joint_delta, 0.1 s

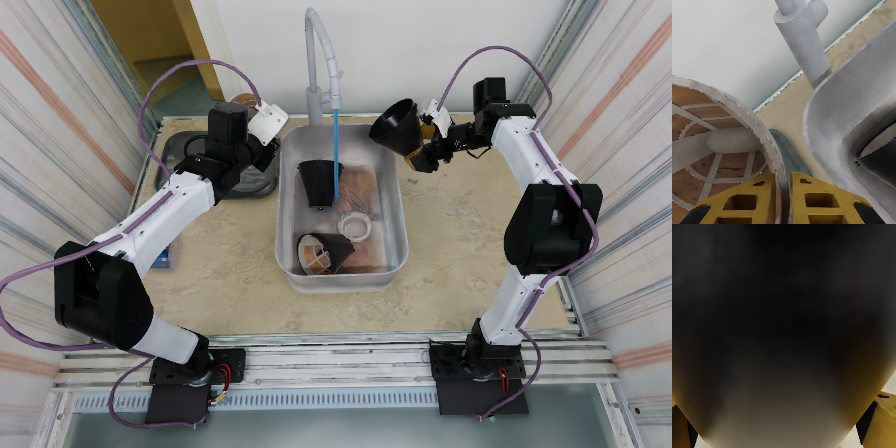R joints -1 110 96 -50 -49 -55, 447 -188 213, 31 75 -59, 91 -40 -4, 77. L joints -20 89 70 -11 -3 26, 451 150 257, 84 -24 -49, -47 -78 -43, 3. Camera -119 0 849, 49 0 -87, -1 -100 -1

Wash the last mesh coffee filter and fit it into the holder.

R500469497520491508459 L427492583337572579497
